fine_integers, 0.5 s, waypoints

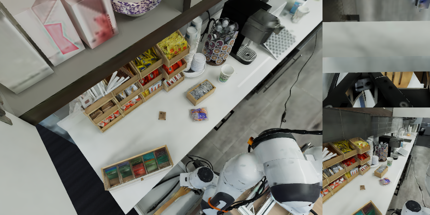R 312 361 -143, -1 13 -99, -100 -1 1, 54. Camera 390 517 1037, 33 -29 -90, -65 -76 0
31185,36135,-14307,-21720,21442,1571,5361

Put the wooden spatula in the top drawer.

31465,36345,-13492,-21764,21264,1546,6697
